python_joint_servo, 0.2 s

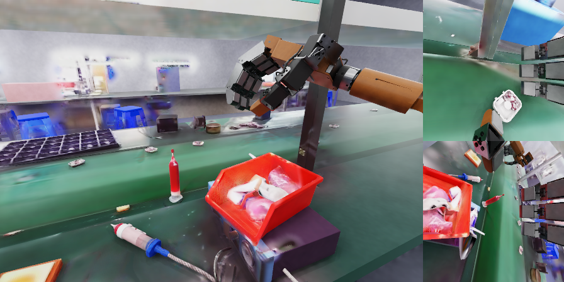R joints 39 52 -7 -98 18 18 120, 513 -90 280, -23 47 -85, -97 -3 25, 69, tips -134 -46 136, -172 -125 132, -147 -153 129, -123 -179 116. L joints -38 64 -95 36 -78 -106 123, 395 867 23, -26 -43 -87, -96 22 17, 69, tips -132 54 133, -162 133 127, -137 160 128, -111 184 116. Torso joints 205. Base. Camera 72 1 364, 94 0 -35, 0 -100 0
right.servo_j([0.678, 0.908, -0.125, -1.706, 0.322, 0.307, 2.089])
right.gripper.move(0.069)
right.move_thumb(-0.134, -0.046, 0.136)
right.move_index(-0.172, -0.125, 0.132)
right.move_middle(-0.147, -0.153, 0.129)
right.move_ring(-0.123, -0.179, 0.116)
left.servo_j([-0.657, 1.118, -1.663, 0.627, -1.366, -1.846, 2.144])
left.gripper.move(0.069)
left.move_thumb(-0.132, 0.054, 0.133)
left.move_index(-0.162, 0.133, 0.127)
left.move_middle(-0.137, 0.160, 0.128)
left.move_ring(-0.111, 0.184, 0.116)
torso.move(0.205)
base.move(0.000, 0.000, 0.000)

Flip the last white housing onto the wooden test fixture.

right.gripper.move(0.068)
right.move_middle(-0.148, -0.153, 0.129)
left.servo_j([-0.656, 1.116, -1.663, 0.628, -1.367, -1.846, 2.137])
left.gripper.move(0.043)
left.move_thumb(-0.132, 0.056, 0.132)
left.move_index(-0.147, 0.118, 0.126)
left.move_middle(-0.112, 0.135, 0.126)
left.move_ring(-0.088, 0.159, 0.114)
base.move(0.000, 0.000, -0.001)
